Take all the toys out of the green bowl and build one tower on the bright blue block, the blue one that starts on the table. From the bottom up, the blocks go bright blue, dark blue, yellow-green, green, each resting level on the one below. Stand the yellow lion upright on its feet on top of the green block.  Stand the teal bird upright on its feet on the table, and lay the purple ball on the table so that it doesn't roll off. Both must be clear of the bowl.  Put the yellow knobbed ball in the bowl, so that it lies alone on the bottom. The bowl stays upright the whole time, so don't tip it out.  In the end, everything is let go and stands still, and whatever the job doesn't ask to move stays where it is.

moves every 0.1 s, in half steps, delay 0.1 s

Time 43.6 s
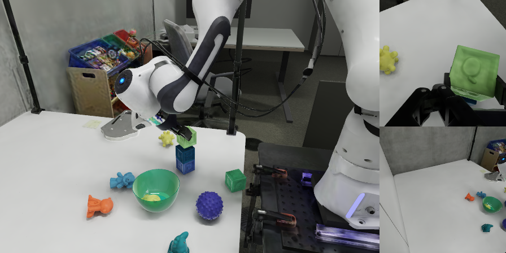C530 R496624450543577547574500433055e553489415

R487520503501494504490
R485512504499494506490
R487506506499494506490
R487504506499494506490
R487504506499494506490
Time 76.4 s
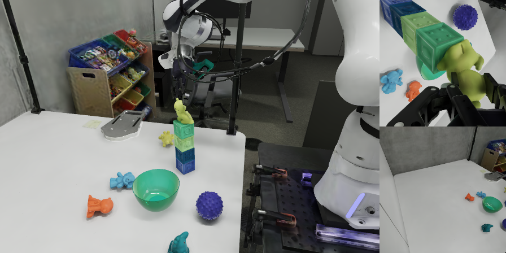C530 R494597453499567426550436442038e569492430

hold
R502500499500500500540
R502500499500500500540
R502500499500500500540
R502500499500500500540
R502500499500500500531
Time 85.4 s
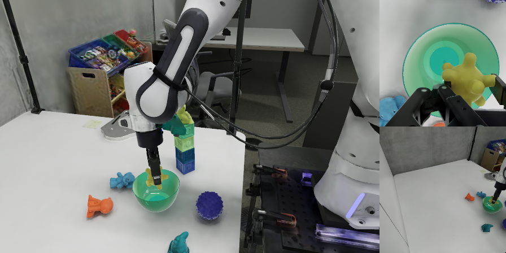C530 R475635404510598484521483404054e546484399

R506492501
R506494498
R506496498
R506498498
hold
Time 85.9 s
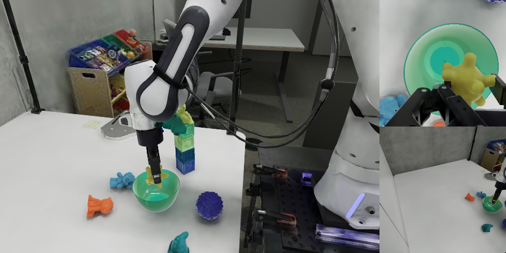C530 R476634404510598485521483404054e547483398

hold
hold
hold
hold
hold
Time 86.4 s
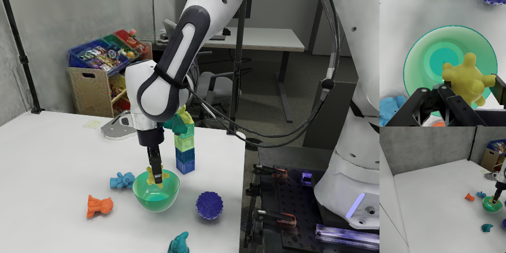C530 R476634404510598485522483404054e547483398

R499524498
R499544498
R497568497
R496586498
R493596498
R490602500
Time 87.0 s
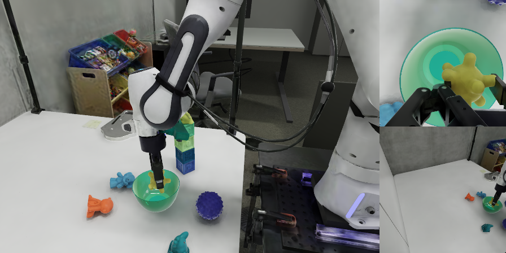C530 R477640403509598485521483404054e544486399

R484592503
R481582505
R481560505
R481540505
R484526506
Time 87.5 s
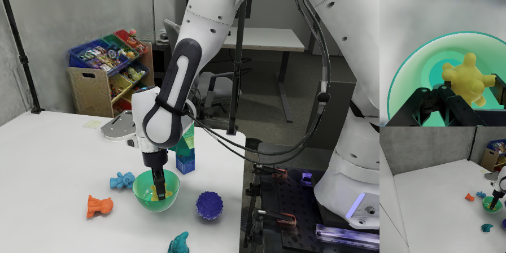C530 R478653403509598484521483404054e539494401

R484518506
R487516506
R490516503
R496514501
R500510500
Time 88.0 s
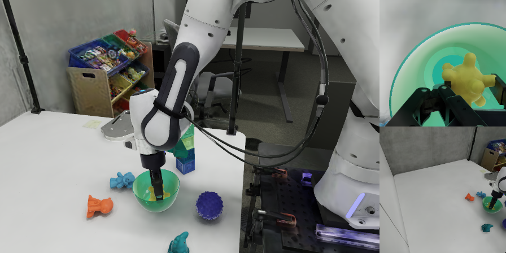C530 R476654404509598485522483404054e537497401

R502504499
hold
hold
hold
R503498497
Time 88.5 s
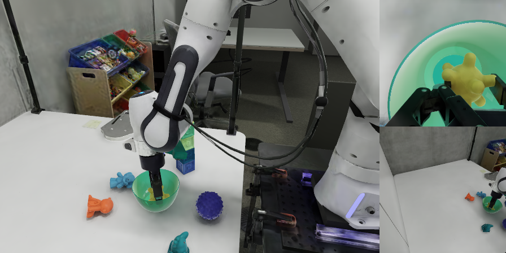C530 R475656404509598485522483404054e537498402

R503498497
R503498497
R503498497
R503498497
R503498497
R503498497499500498526
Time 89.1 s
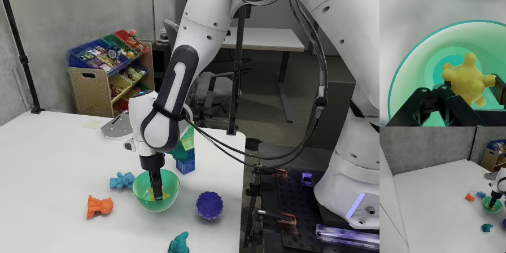C530 R476656404509598485521483404054e537498402

R502498499500500500526
R502498499500502500526
R500498500500502500518
R500498500500500500508
hold
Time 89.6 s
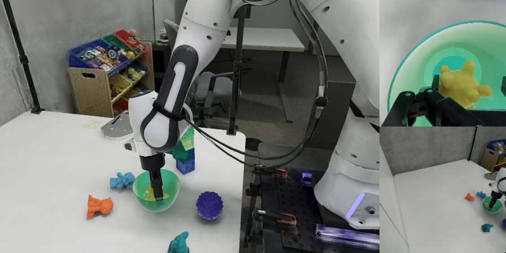C530 R476656404510598485521483404080e537498402

R497474503
R495452507
R494420508
R493396511
R498380507
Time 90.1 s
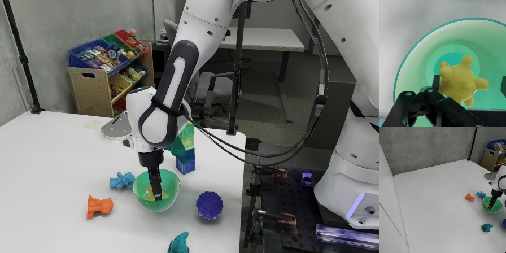C530 R475651404510598485521483404079e539495401

R508372504
R514384499
R519396495
R521430493
R519460492
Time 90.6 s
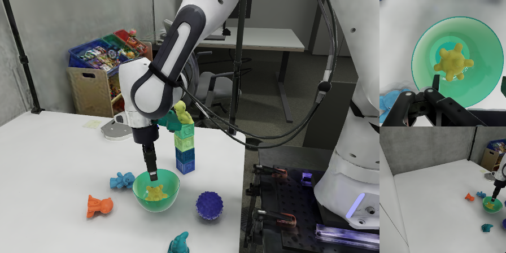C530 R473632406511598486522484404079e546484398

R518482493
R515492493
R511494494
R506492498
R502492499
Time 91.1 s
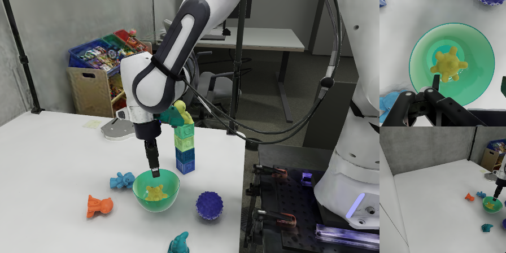C530 R475629405511598485520483404079e549481397

R500492500
R497496500
hold
hold
R498504501
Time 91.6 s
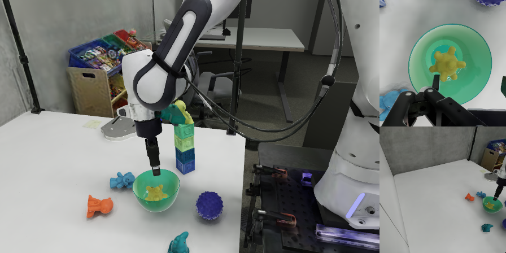C530 R475627405510598485521483404079e550480397

R498504501
R498504501
R496504501
R496502501
R497502503
R498504501
R498504501
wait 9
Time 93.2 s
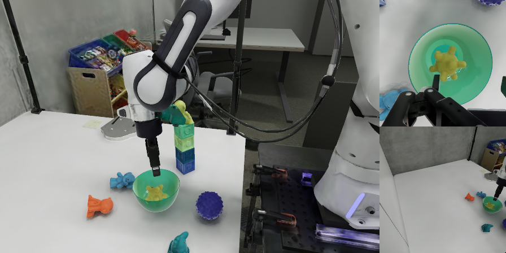C530 R475628405510598485521483404079e550480397

hold
hold
hold
